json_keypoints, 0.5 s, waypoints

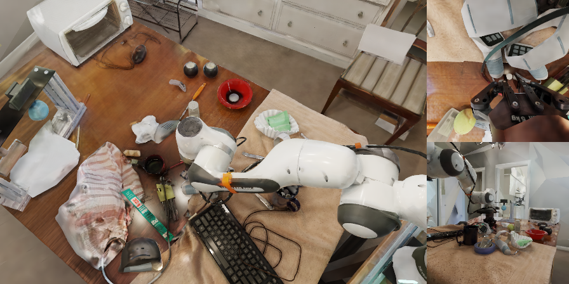R 719 329 14, 2 -1 -100, -24 97 -2, 24. Camera 359 546 1046, 35 -30 -89, -65 -76 0
{"arm": {"points": [716.9, 330.9, 133.5, 724.6, 307.9, 13.9, 714.2, 350.7, 13.1]}}

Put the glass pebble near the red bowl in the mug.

{"arm": {"points": [716.2, 330.4, 125.1, 726.3, 310.3, 5.2, 715.7, 352.9, 5.2]}}
